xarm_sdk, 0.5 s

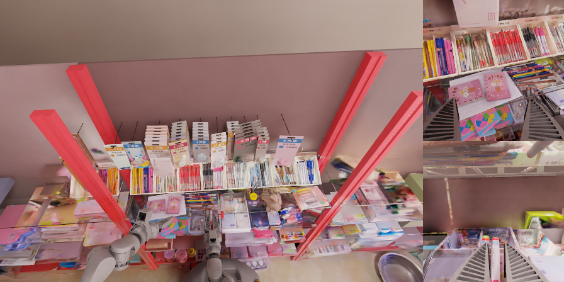R 565 48 107, 99 1 -17, 1 -100 -1, 25. L 460 301 377, 72 -20 -67, -27 -96 0, 118. Camera -50 49 1421, 69 -2 -72, -5 -100 -2
right.set_servo_cartesian([565.4, 47.8, 107.3, -178.0, -80.2, -1.7])
right.set_gripper_position(174)
left.set_servo_cartesian([460.3, 301.2, 377.1, -179.7, -48.0, -15.7])
left.set_gripper_position(834)

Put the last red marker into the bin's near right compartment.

right.set_servo_cartesian([549.0, 45.5, 123.0, -180.2, -79.9, 0.6])
right.set_gripper_position(187)
left.set_servo_cartesian([460.3, 301.2, 377.3, -179.8, -47.9, -15.6])
left.set_gripper_position(840)
